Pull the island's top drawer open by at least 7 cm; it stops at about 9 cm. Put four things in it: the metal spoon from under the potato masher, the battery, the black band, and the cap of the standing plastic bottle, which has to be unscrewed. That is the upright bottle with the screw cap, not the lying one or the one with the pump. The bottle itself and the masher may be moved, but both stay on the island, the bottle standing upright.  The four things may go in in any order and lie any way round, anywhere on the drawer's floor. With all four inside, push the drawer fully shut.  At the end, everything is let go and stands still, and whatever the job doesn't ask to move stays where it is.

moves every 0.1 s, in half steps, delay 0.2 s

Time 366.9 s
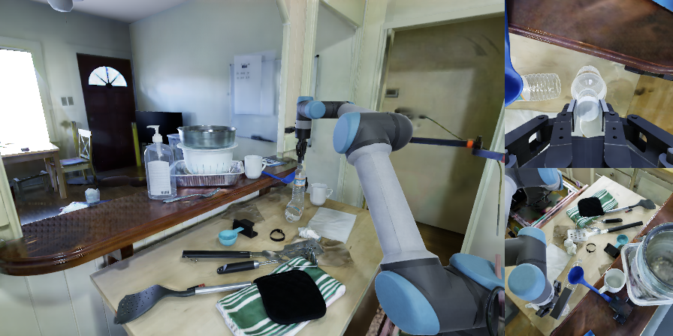C517 R563578545500600500543500590026

R561490421
R583486392502502500490
R592488379504504501490
R602498370504506502490
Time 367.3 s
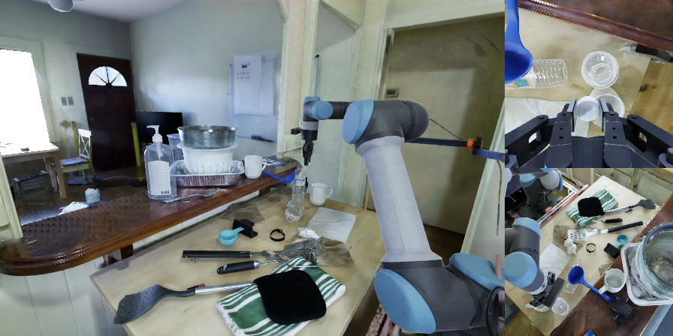C517 R571579535500600499543501590026

R602504370504508502490
R601514372503512504490
R601522374503514504490
R603530376505516507490
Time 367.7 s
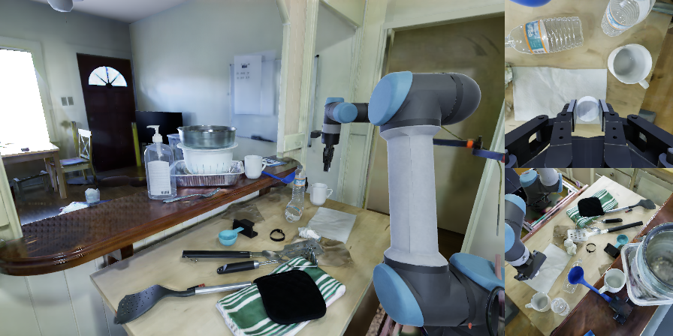C517 R589580512499600500547500588026

R602534378505516505490
R602540378505516505490
R600544380503516504490
R600556384505516507490
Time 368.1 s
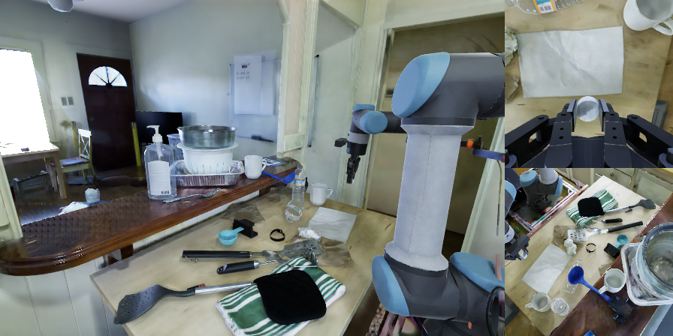C517 R608586489495600503556500583026

R599566390505514507490
R595586401505510505490
R590600413504508502490
R579618432504504502490
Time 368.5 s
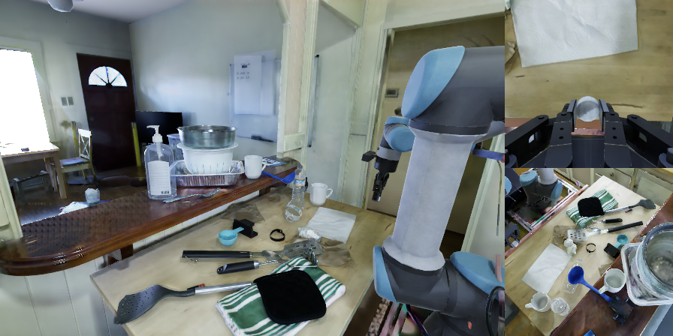C517 R626597468492599506563500577026

R569628446
R549624466502500502490
R534616474
R514604488
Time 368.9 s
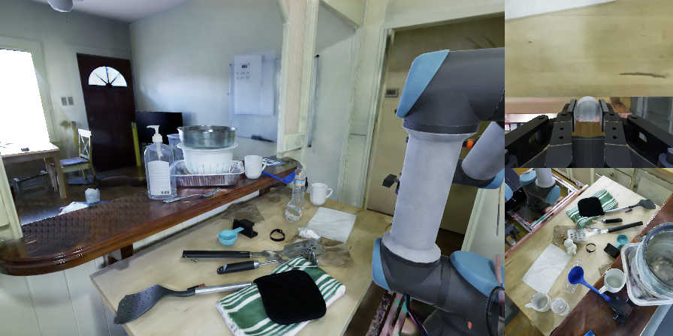C517 R640618457490599508565500576026

R507602491
R498592500502500502490
R494586501
R492568503
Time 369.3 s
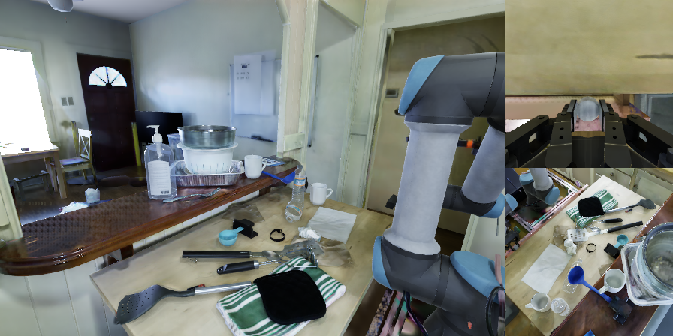C517 R644638455490599509565500576026

R492554501
R494538501
R492534499
R494518499500500500516
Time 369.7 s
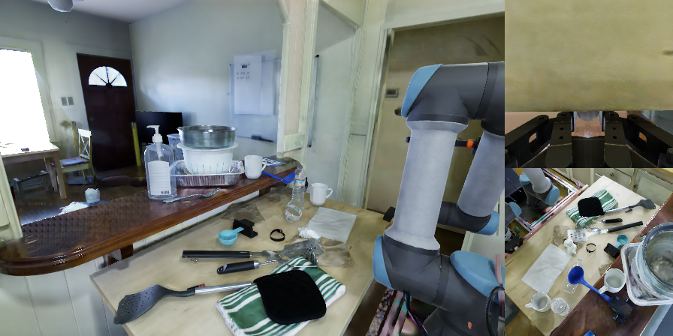C517 R643650455489599509566500576026

R496508498500500500516
R498500498500500500516
R498500498500498500510
hold
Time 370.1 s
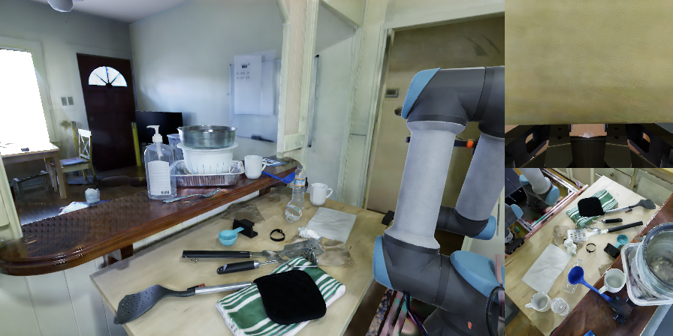C517 R643653456489599509566500575037

hold
hold
hold
hold
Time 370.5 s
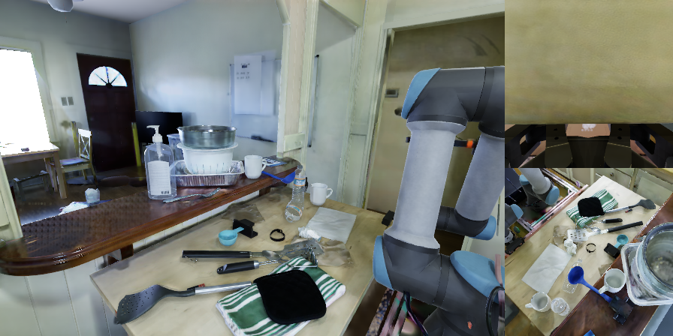C517 R642653455489599509565500576042

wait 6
R500488500
R502476498
R504458499
R508452497
R510426497
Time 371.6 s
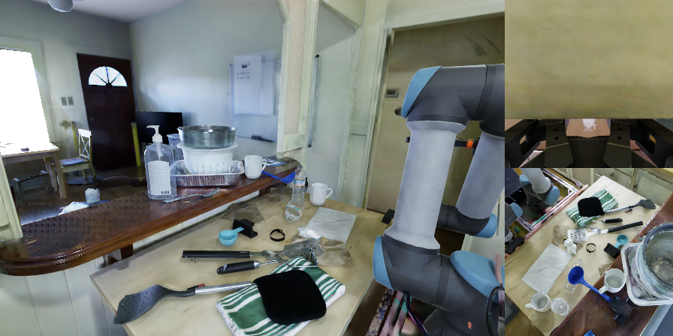C517 R642650455489599509565500576042

R513408494
R503390490500504498500
R494390487498508498500
R456400480496520498500
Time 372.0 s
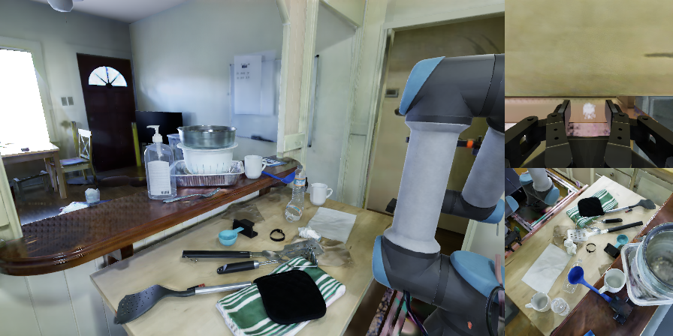C517 R643637454489599509565500576042

R427414474496528498500
R390424466495538495500
R374426461493542493500
R360432458491550495500
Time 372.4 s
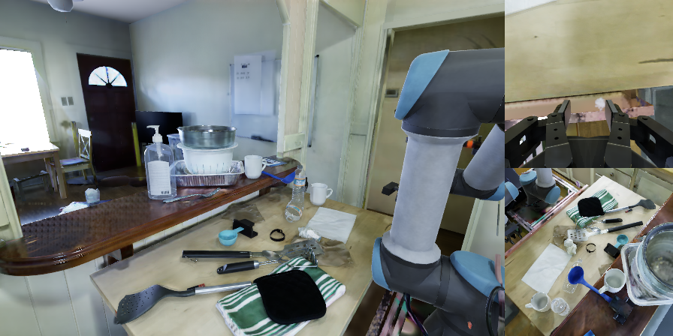C517 R634619450491599508574501567042

R358436459493552495500
R354448459494558497500
R350454458494562497500
R348466456494568497500
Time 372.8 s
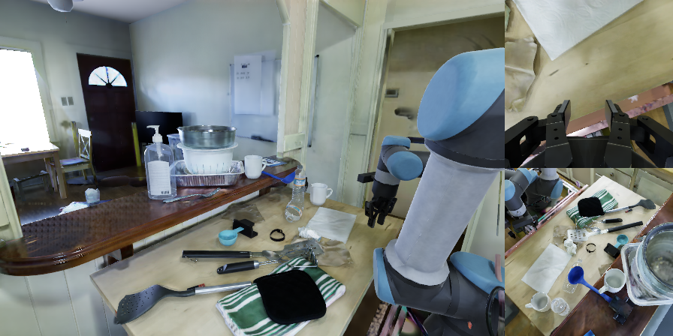C517 R609607442496600505591501541042

R346472458496572498500
R346486458498576500500
R344492458498580500500
R344498458498580500500
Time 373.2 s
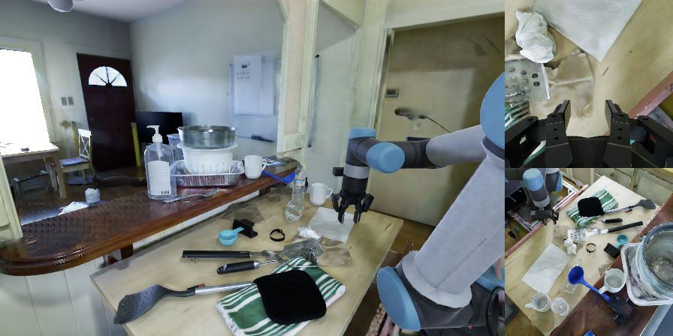C517 R580602434499600503600501499042

R342498459498582500500
R344500460498580502500
R342498459498582502500
R342498457498580500500
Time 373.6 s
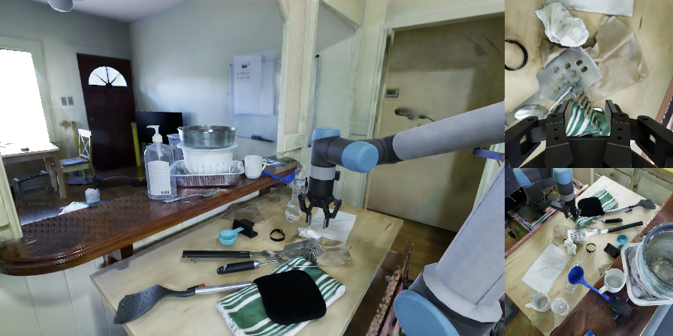C517 R552601426500600502586501450042

R340500457498582500500
R350514460498574500500
R360528464500568500500
R379550470500552500500
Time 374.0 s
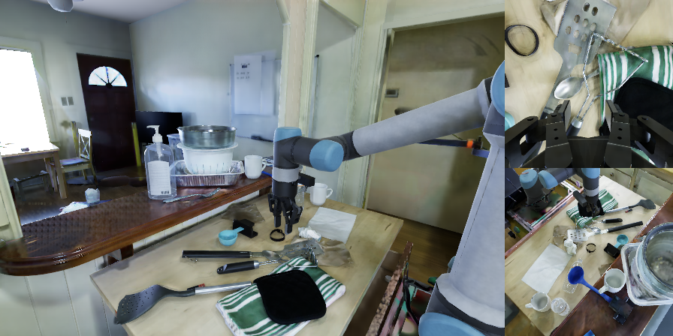C517 R523601418500600500550500414042

R394564476500540500500
R421574484498524500500
R437572488500518500500
R461556493500510500500
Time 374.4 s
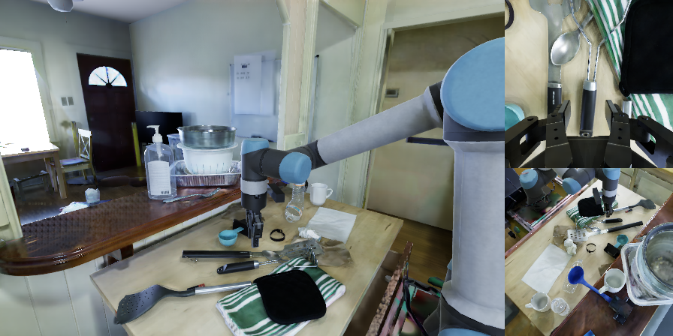C517 R501610412500600500521500402042

R472538496500506500500
R488518500
R494508501
hold
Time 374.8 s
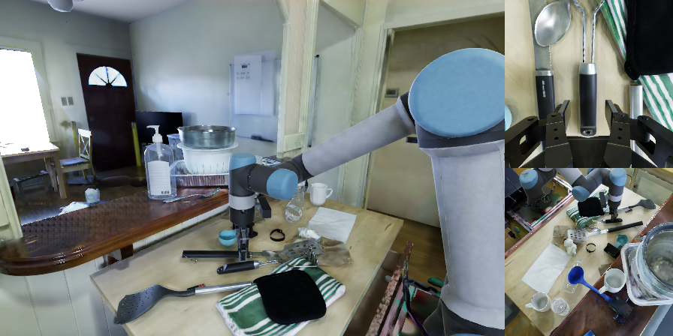C517 R494619410500600500514500401042

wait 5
R500512500
R500524500
R500542500
R500550498
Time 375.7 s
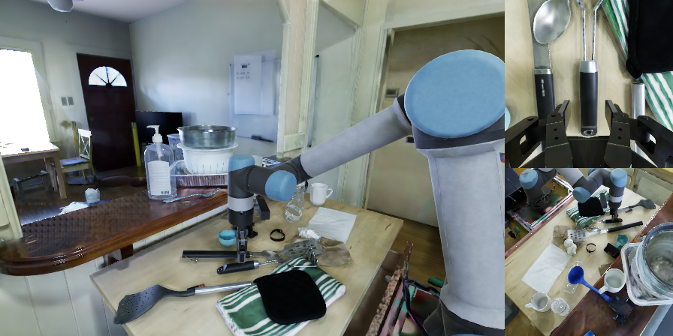C517 R494620411500600500514500401042

R500546498
R502536496500498500500
R502520496
R502512496
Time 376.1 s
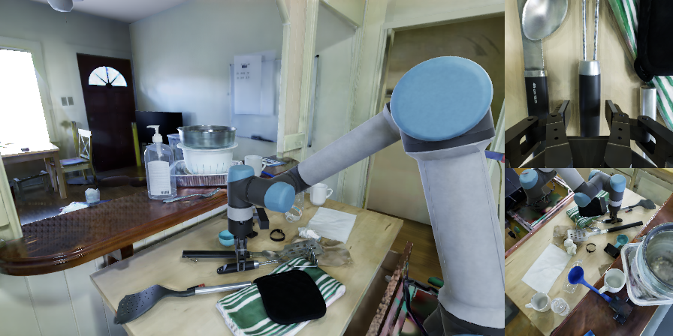C517 R493627411500600500514500401042

R502504498500500498491
R502502498500500498491
R502502498500500498487
R502502498500500500495
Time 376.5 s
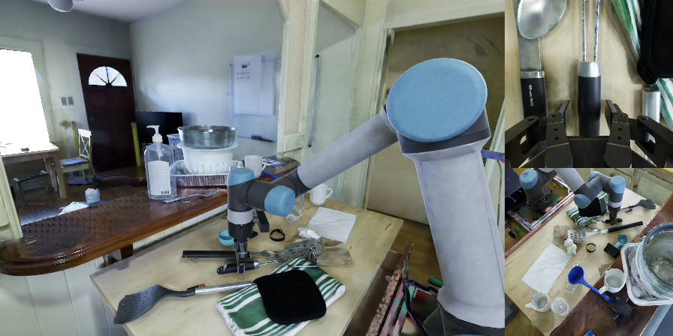C517 R494630410500600500515500401037

R500500500500500500491
R500500500500500500495
R500498500500500500472
R502500500500500500473
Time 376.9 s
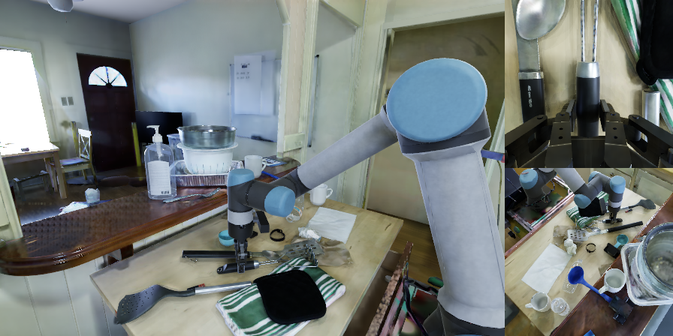C517 R494630410500600500515500401027

R500500500500500500473
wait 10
R500486500
R500474500
R502464502
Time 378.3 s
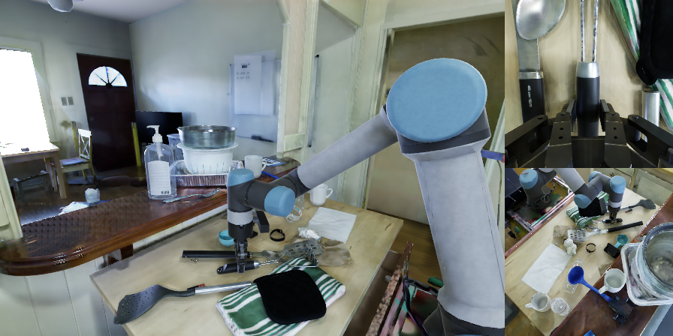C517 R494630410500600500515500401027

R502462502
R509442507
R515424512
R533414528
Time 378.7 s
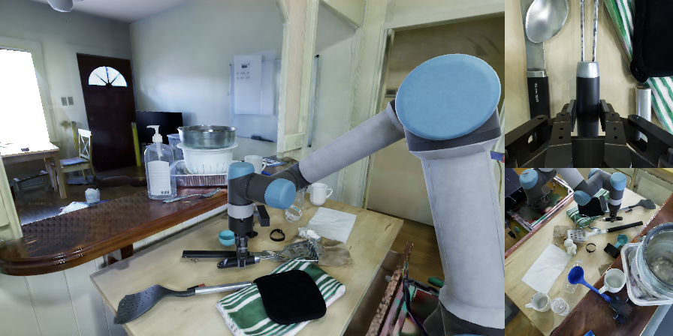C517 R494624410501600500515500401027

R545418540500498500490
R572444564500494500490
R588466580500492502490
R608488597500492502490
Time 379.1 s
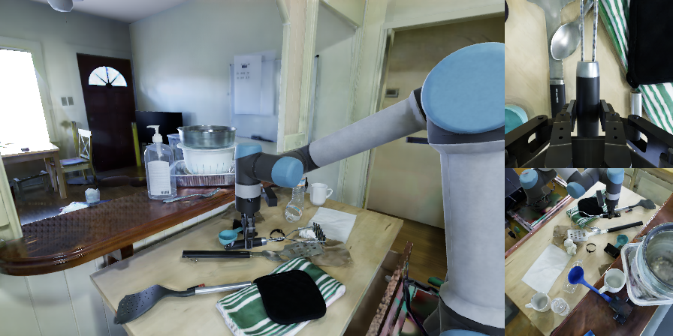C517 R499612414501600500515500401027

R612494601500494500490
R618498604500492500490
R618500604500492500490
R618498604500492500490
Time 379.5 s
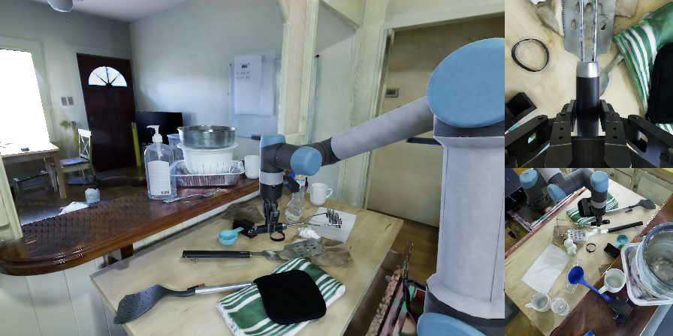C517 R520607433500600500520499402027

R618500604500492500490
R618500602500492500490
R618500602500492500490
R616500604500492500490
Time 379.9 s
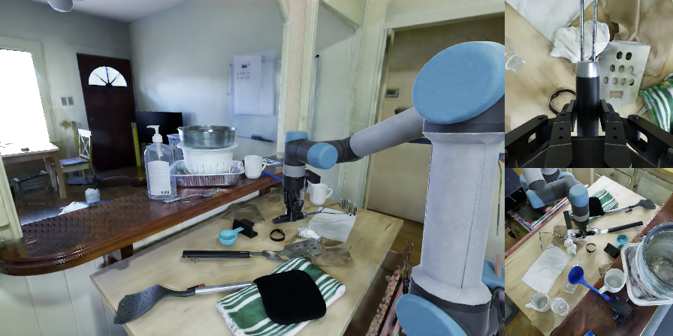C517 R541607452500600499526499403027

R617500606500492500490
R609516595500492500490
R598532585500494500490
R574558564
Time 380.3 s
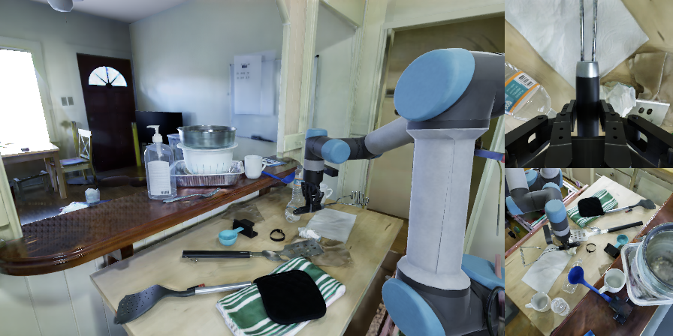C517 R560607469500600500530500405027

R560572552
R537576529
R526572519
R513554506
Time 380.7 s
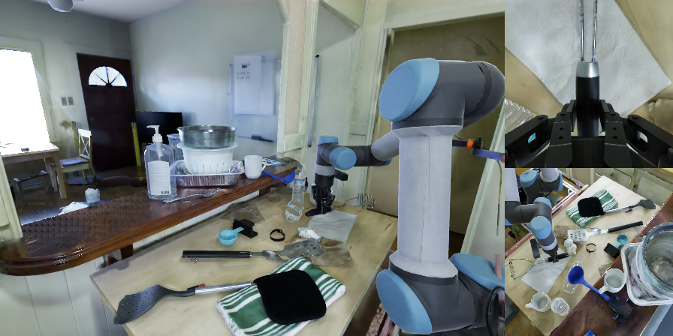C517 R575617483500600500532500405027

R508542503
R502530498
R502530498
R502520498500498500519
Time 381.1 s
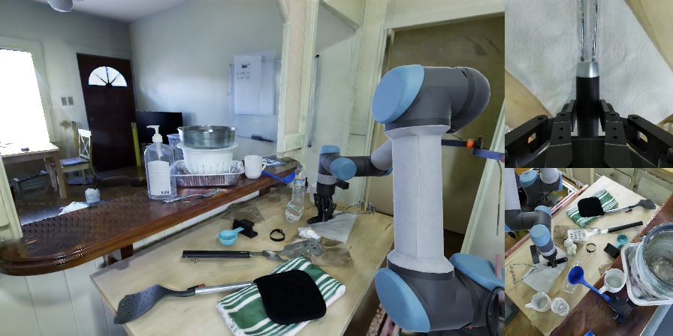C517 R578626484500600500532500405027

R502512498500498500519
R500504498500498500519
R501504496498500500513
R500504498
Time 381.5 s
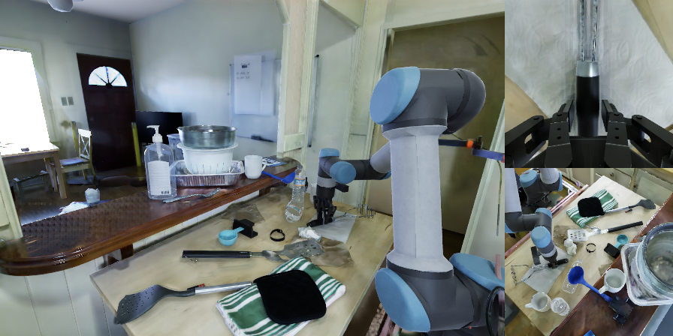C517 R578629485500600500533500406039

hold
hold
hold
hold
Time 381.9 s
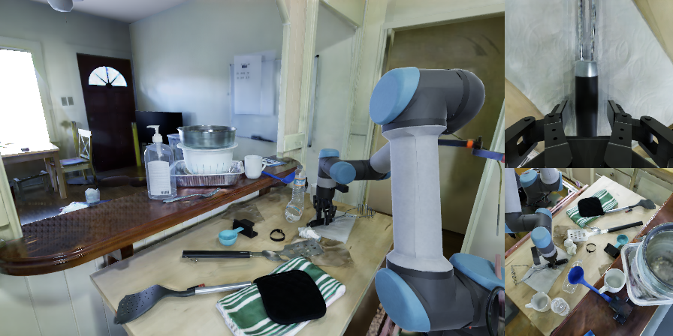C517 R578629484500600500533499406046

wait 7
R500486500
R500474500
R500462500
R500460500
R495448493
R489438489
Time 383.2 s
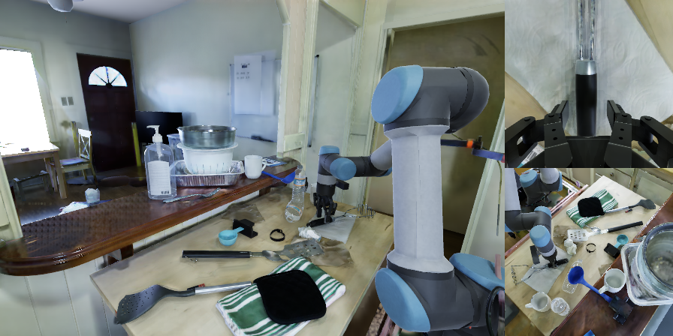C517 R578625484500600499533499406046

R471422474502494500500
R458416462502490500500
R431434441502478500500
R417456427502468500500
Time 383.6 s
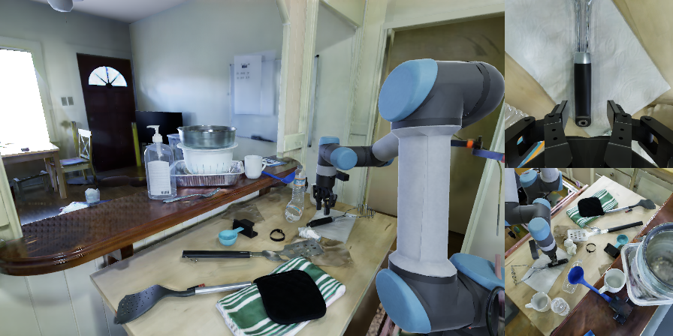C517 R575614481500600499535499406046

R395482410502456500500
R386490402500452500500
R378498398500450500506
R380498398500450500506
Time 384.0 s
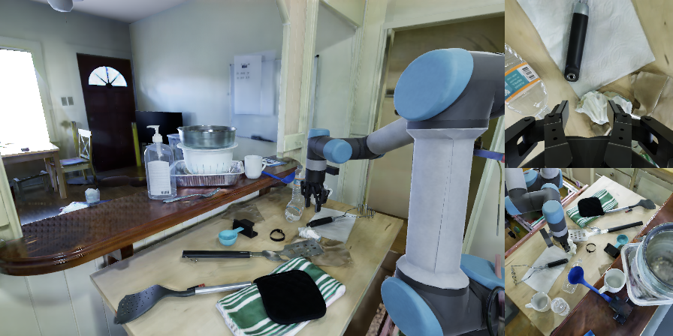C517 R559607467500600500554500416046

R380500396502450500508
R380500396500450500500
R380500396500450500500
R382502396500448500500
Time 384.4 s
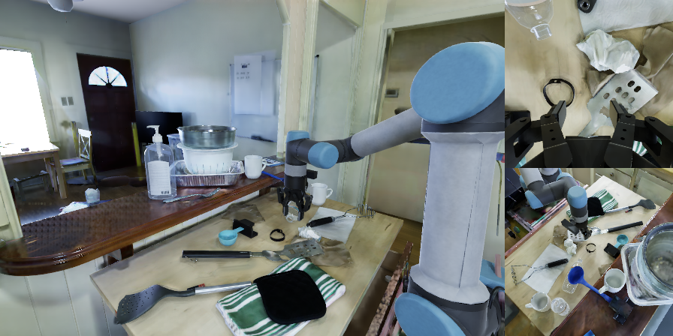C517 R537607449500600500578500437053

R382502396500448502500
R380500398500450502500
R380500400500450500506
R378500398500450500506
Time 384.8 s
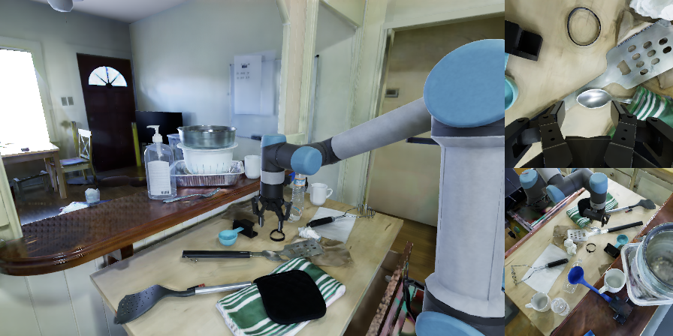C517 R515608430500600500594500465055

R380502398500448500507
R380502398500450500500
R382510402500452500500
R385516404500456500500
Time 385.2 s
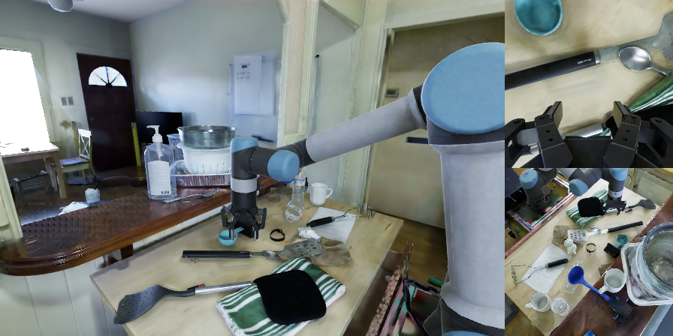C517 R493608412500600500600500497061

R397536422500466500500
R409550436500476500500
R431562459500488500500
R444562468500494500500
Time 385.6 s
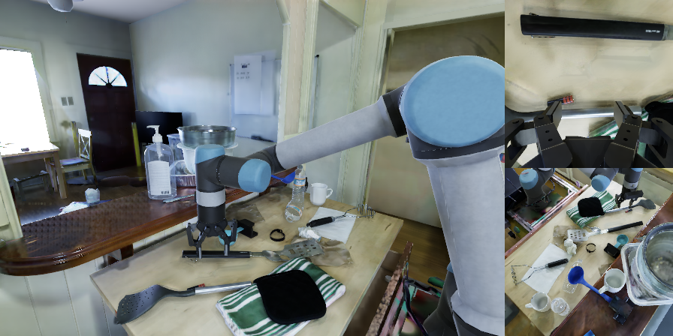C517 R473612396500600500598500522062

R462548481
R474532486
R489512494
R494504497
